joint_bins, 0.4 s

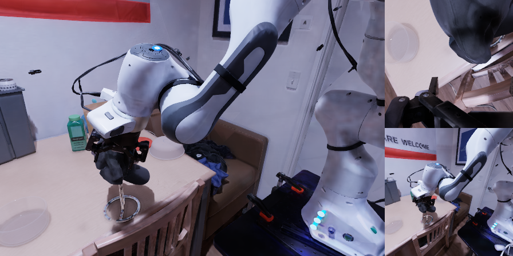R joints 82 16 -33 -128 -17 162 -83, 430 467 303, 42 13 -90, -44 -84 -33, 87. Camera -77 633 652, 68 -60 -42, -64 -77 6

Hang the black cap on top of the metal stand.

130 125 128 127 124 125 132 255
